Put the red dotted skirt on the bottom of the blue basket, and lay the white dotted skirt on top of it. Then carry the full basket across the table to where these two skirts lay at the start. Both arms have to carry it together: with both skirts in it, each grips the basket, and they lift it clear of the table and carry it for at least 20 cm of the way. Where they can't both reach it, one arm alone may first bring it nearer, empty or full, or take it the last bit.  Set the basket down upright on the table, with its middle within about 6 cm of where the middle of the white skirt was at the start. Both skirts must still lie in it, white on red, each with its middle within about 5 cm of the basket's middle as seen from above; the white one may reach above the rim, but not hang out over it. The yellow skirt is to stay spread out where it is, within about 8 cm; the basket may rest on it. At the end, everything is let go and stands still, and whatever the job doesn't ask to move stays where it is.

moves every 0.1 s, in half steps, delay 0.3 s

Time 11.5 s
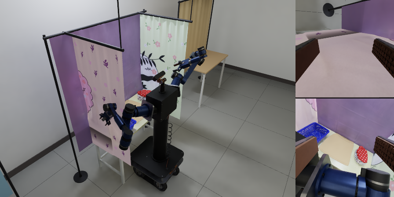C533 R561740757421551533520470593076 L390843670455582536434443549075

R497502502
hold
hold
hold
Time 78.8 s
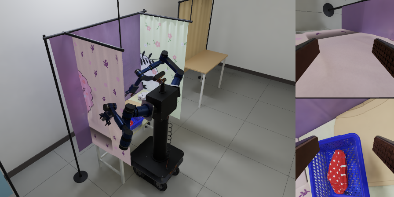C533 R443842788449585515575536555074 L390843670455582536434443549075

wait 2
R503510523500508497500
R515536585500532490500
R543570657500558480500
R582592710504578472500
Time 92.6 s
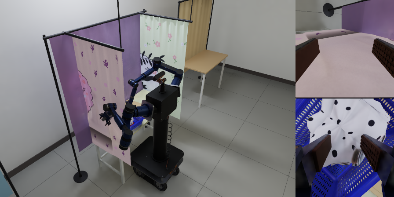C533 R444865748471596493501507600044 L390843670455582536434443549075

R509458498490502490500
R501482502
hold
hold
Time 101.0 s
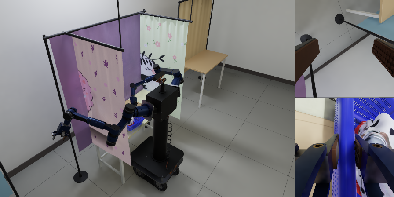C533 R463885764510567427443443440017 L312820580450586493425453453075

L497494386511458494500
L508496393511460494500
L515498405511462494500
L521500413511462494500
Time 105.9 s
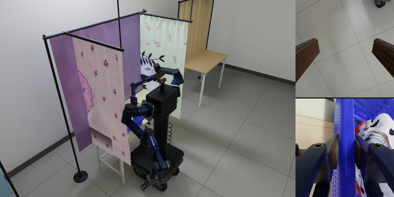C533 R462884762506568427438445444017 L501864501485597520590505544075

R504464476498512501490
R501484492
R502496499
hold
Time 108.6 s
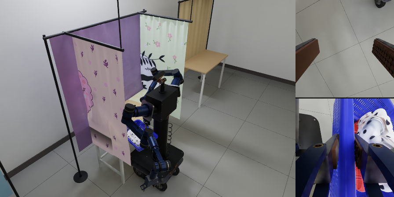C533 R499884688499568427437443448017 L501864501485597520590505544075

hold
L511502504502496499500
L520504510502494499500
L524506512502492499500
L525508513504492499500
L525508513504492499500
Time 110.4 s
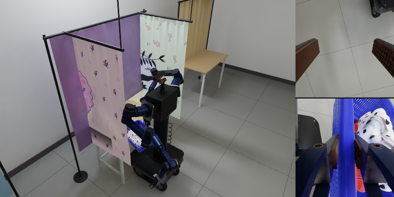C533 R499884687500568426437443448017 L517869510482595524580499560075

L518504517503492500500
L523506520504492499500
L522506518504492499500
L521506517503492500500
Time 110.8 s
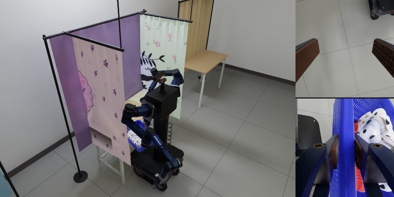C533 R499884687500568426437443448017 L520870512482595525577498564075

L521506517503492500500
L522506518503492498500
L513504510
L514504512503494500500
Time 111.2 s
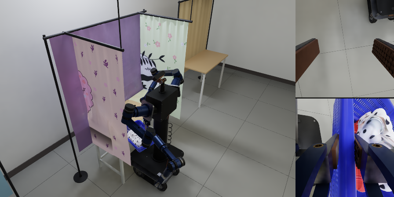C533 R499884687500568426437443448017 L524871516481594527573496568075

L516506518503492500500
L519506521504492499500
L522506521504492499500
L519504518503492500500
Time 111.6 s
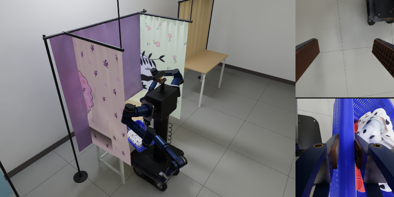C533 R499884687500568426437443448017 L528872519480594528569494572075

L519506521503492500500
L520506520504492499500
L513504513
L509502511502494499500
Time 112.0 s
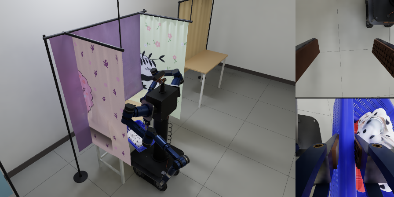C533 R499884687500568426437443448017 L532873523479593529565492575075

L513504517503494500500
L518506524504492499500
L516504521504492499500
L517506522503492500500
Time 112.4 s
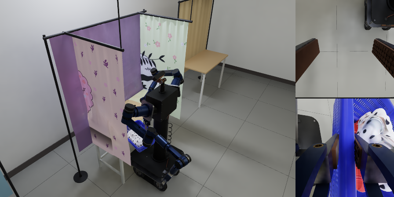C533 R499884687500568426437443448017 L535874527478593530561490578075

L517506522504492499500
L517504522504492499500
L509502511
L511502514503494500500
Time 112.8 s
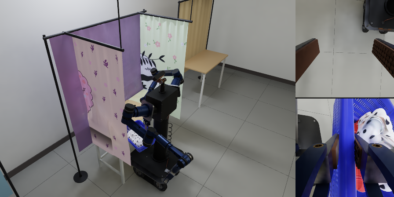C533 R499884687500568426437443448017 L539875532476592531557487581075

L513504520503492500500
L513504523503492500500
L514504525504492499500
L517506525504492499500
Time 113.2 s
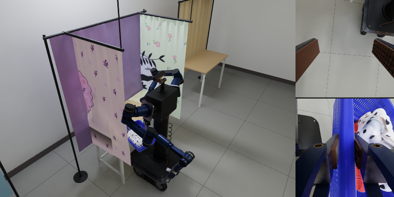C533 R499884687500568426437443448017 L541876535474591532552485584075

L516506523504492499500
L514504525504492499500
L514504525503492500500
L512504526503492500500
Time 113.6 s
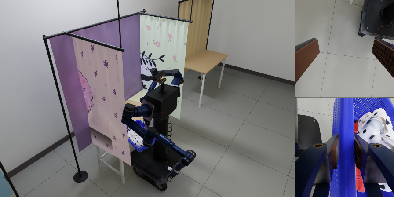C533 R499884687500568426437443448017 L544877540473590533548482586075

L512504526506492501500
L511504524504492499500
L512504526506492501500
L512504526506490501500
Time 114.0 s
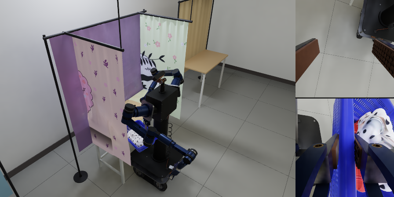C533 R499884687500568426437443448017 L547878544472590534544481588075

L512504526504490502500
L511504524504492502500
L510504525506492501500
L509502528506492501500
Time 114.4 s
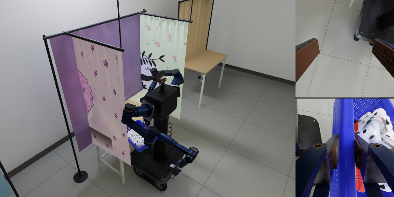C533 R499884687500568426437443448017 L550879551469589535537477590075

L509502528506492501500
L510504525504492499500
L510504525503492500500
L508502527504492502500
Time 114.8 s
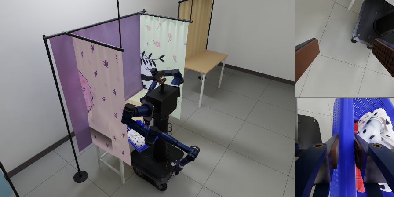C533 R499884687500568426437443448017 L552879556467587536532474591075

L506502528506492501500
L506504528504492499500
L506504528504492499500
L506502528504492499500
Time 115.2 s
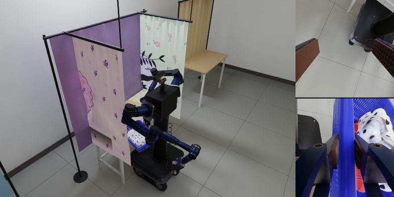C533 R499884687500568426437443448017 L553880562465586536526472592075

L504500528503492500500
L504500528504490502500
L504502525506492501500
L505504529504492499500
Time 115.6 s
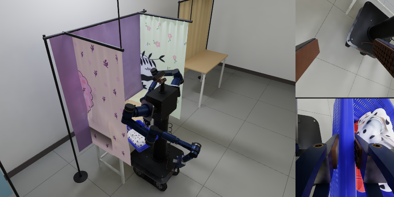C533 R499884687500568426437443448017 L555881568462585537520468593075

L502502526503492500500
L502500526504492502500
L502502529506492501500
L503502530504492499500
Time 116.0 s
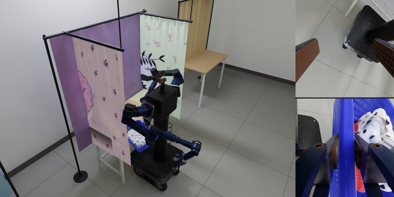C533 R499884687500568426437443448017 L555881574460583537514465593075

L501502527503492500500
L501500524504492502500
L501500524504492502500
L500502530504492499500
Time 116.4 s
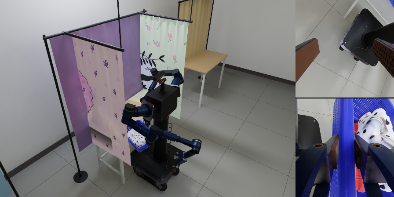C533 R499884687500568426437443448017 L556881580457582538509463592075

L499502528504492499500
L497500525504492502500
L499500528504492502500
L500500530506492501500
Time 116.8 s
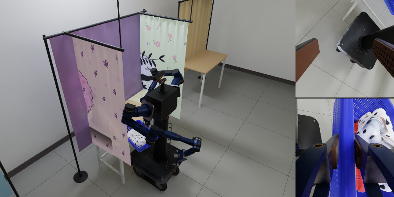C533 R499884687500568426437443448017 L556882585454581538504460591075

L500500526506492501500
L498500524503492500500
L498500527503492500500
L496500528504492502500
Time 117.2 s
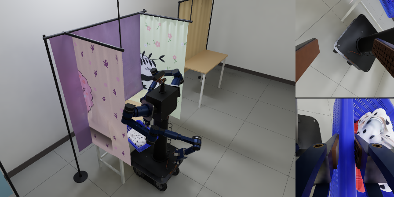C533 R499884687500568426437443448017 L556882590452579537499457590075

L496500528506492501500
L496500528506492501500
L495498526504490502500
L497500522503492500500
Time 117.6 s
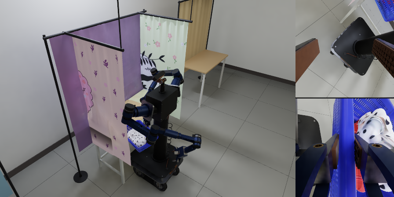C533 R499884687500568426437443448017 L555882596449578537494454589075

L496500524503494500500
L494498528504492502500
L494498528506490501500
L494500528506492501500
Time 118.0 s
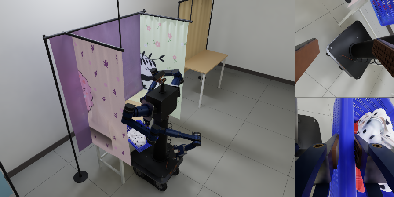C533 R499884687500568426437443448017 L554882602446576536489451587075

L494500528504492502500
L492498526504492502500
L494498522504492502500
L493498521504492502500
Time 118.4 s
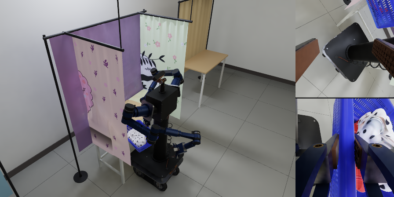C533 R499884687500568426437443448017 L553881607444575535485449584075

L492498526506492501500
L491498527506492501500
L490498526504492502500
L490498526504492502500
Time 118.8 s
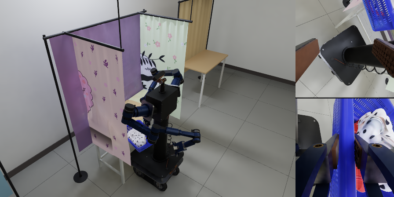C533 R499884687500568426437443448017 L552881612441573534481446582075

L491498527504490502500
L493498521503492500500
L490498520503494500500
L487496523504492502500
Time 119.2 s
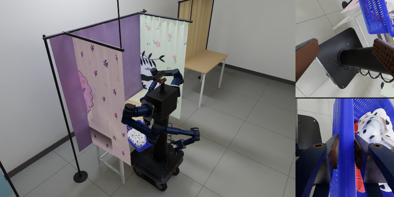C533 R499884687500568426437443448017 L550881618438571533476443579075

L488496524505492504500
L488498524504492502500
L487498525506490501500
L487496525506490501500
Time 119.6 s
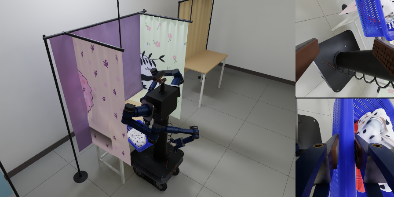C533 R499884687500568426437443448017 L548880622436570531473441576075

L491498517504494502500
L489496516502494503500
L486496521504492502500
L484496522504492502500
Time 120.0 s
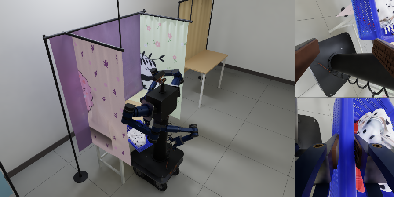C533 R499884687500568426437443448017 L545879627432567529468437571075

L484496522504492502500
L486496524504490502500
L484496525504490502500
L489496516504494502500
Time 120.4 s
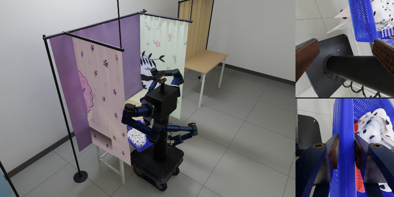C533 R499884687500568426437443448017 L542879632430566528466435568075

L488496514504494502500
L485496519504492502500
L482494522504492502500
L483494521504492502500
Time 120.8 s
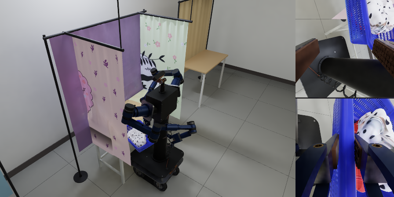C533 R499884687500568426437443448017 L540878636427564525463432564075

L483496518504492502500
L485496517504492502500
L488496514504494502500
L490496513504494502500
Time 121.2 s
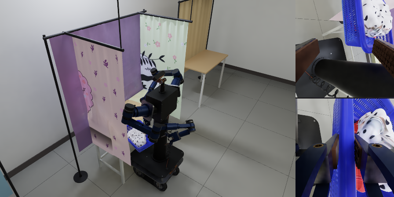C533 R499884687500568426437443448017 L536877640425562523460430559075

L489496511503494500500
L489496511501494502500
L489496509
L491498507503496500500
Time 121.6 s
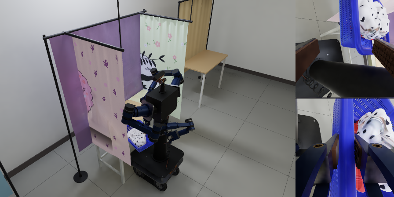C533 R499884687500568426437443448017 L533876643423560521458428555075

L492498506
L495498506501498502500
L495498506501496502500
L494498505
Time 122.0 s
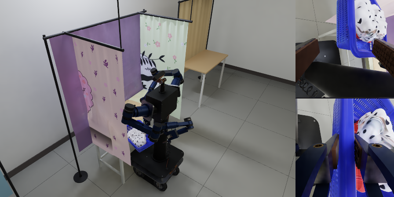C533 R499884687500568426437443448017 L531875645422559519457427553075

L494498505
L495498504501498502500
L495498504
L496500505
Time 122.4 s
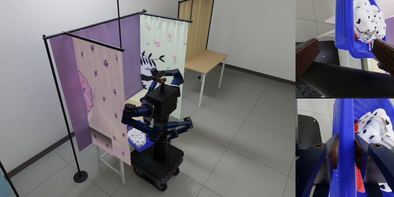C533 R499884687500568426437443448017 L530875646421559518456426551075

L497500502501498502500
L497498502
L496498505502498499500
L495498504
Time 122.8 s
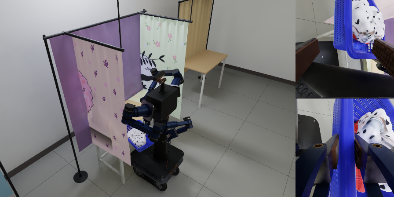C533 R499884687500568426437443448017 L529875647421558518456426551075

L497500502501498502500
L497500502
L498498504
L497498502500498500500
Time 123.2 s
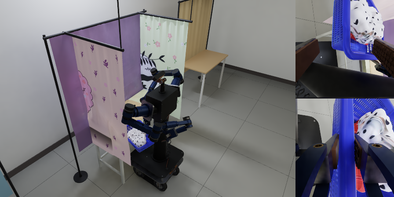C533 R499884687500568426437443448017 L528874648420558517456425549075

L495500504
hold
hold
hold
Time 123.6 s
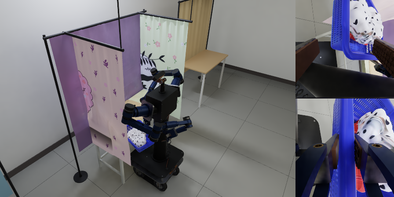C533 R499884687500568426437443448017 L528874648420557517456424548075

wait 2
L487512500497500500500
L456540502491500495500
L432558510488498491500
L441544513494500492500
L473518508
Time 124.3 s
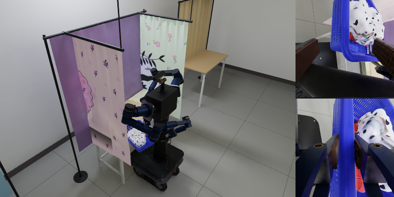C533 R499884687500568426437443448017 L525877649420559515455426550075

L496504501
hold
hold
hold
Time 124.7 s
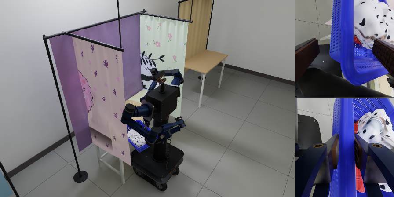C533 R499884687500568426437443448017 L516884651423563512452430553075

hold
L500500500500500500460
L500500500500500500460
L500500500500500500460
L500500500500500500460
L500500500500500500470
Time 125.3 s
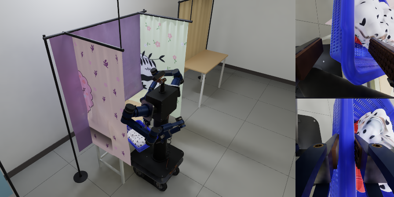C533 R499884687500568426437443448017 L516884650423563512452430553057

L500500500500500500483
L500500500500498500483
L500500500500498500483
hold
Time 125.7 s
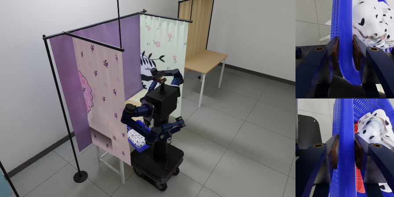C533 R500884687500568426437443448017 L516884651423562512452430554017

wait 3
R500490500498502501490 L500488500
R500482500497500502490 L500476500498502501490
R500480500498500504490 L500472497
R500480500498500504490 L499472498
R500480500496498505490 L500472500497502500490
R500480500496498505490 L500470500
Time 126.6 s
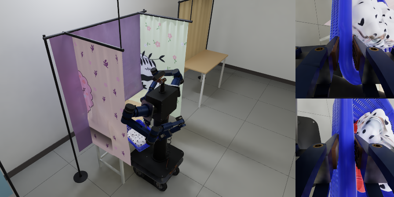C533 R500882687499567425436442449017 L516881651423562512453431555017

R498484501 L500476500
R495488509501504504490 L491486505500504500490
R492492516501508504490 L480490510500510500490
R490492520500508503490 L476492511500512500490
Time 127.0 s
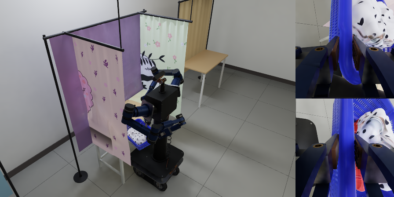C533 R500878687498565424436441451017 L516875650423562512453431556017

R490492520500510503490 L476492511500512500490
R490492520501510502490 L476490511500512500490
R492494516501506502490 L481492508500508500490
R492494516500506503490 L482494509498508501490
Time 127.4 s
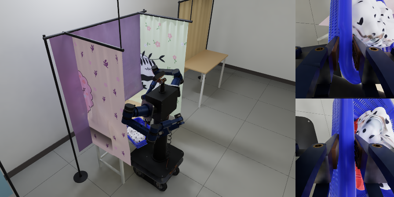C533 R498876690492565424433440456017 L512873653424562518457431559017

R495494519500510503490 L478494514498512501490
R496494524501512502490 L478492517500514500490
R496494524502510503490 L479492516500512500490
R493494523502510503490 L478492514500512500490
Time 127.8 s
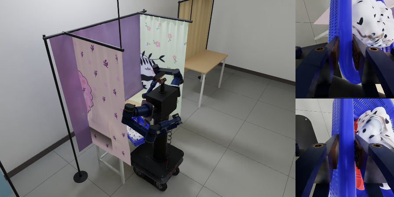C533 R496874694486565425430440461017 L508871656425562523462431562017

R496494524501510502490 L478494517500512500490
R500494526501512502490 L480494520500514500490
R500494526501512502490 L480494520500514500490
R500494526501510504490 L480494520500514500490
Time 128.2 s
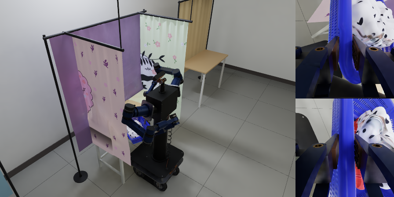C533 R496873698479566427426441467017 L504870659428563530467431565017

R500496523500510503490 L482494519500512500490
R503496523501512502490 L485496519500512500490
R505498526503512500490 L487498523501512502490
R505496526501510502490 L487496525501512502490
